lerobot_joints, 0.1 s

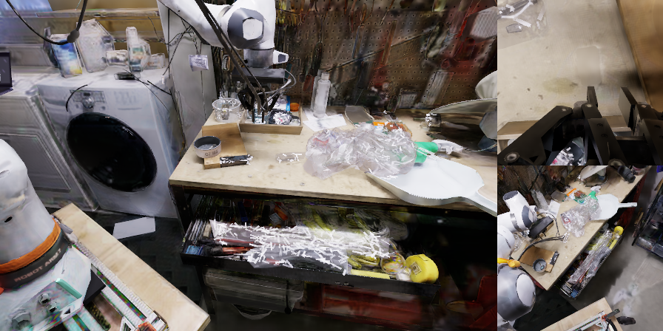R joints 5 23 -14 -101 5 123 -35, 638 -94 98, -4 -2 -100, -39 92 -1, 28. Camera 22 -509 453, 64 48 -59, 59 -81 -2
{"j1.pos": 4.6, "j2.pos": 23.4, "j3.pos": -14.3, "j4.pos": -100.5, "j5.pos": 4.8, "j6.pos": 122.8, "j7.pos": -34.8, "grip.pos": 32}

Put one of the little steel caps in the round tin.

{"j1.pos": -0.2, "j2.pos": 16.5, "j3.pos": -16.5, "j4.pos": -110.9, "j5.pos": 6.4, "j6.pos": 127.9, "j7.pos": -42.0, "grip.pos": 32}
